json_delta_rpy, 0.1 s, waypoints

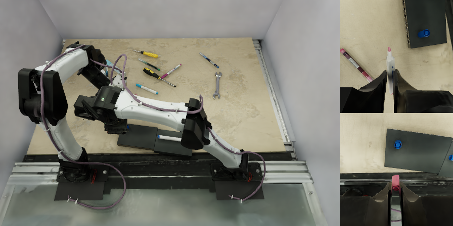R 128 146 131, 35 3 -94, -2 -100 -4, 11. L 277 189 96, -29 -58 -76, -95 29 13, 12. Camera -186 -36 830, 49 -1 -87, -1 -100 0

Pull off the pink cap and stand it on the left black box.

{"right": {"position": {"x": 0.5, "y": 1.4, "z": 2.9}, "rotation": {"roll": 0.7, "pitch": -0.3, "yaw": -0.1}, "grip": 0.00}, "left": {"position": {"x": 23.5, "y": 10.3, "z": 1.4}, "rotation": {"roll": -0.7, "pitch": -0.5, "yaw": 0.1}, "grip": 0.00}}
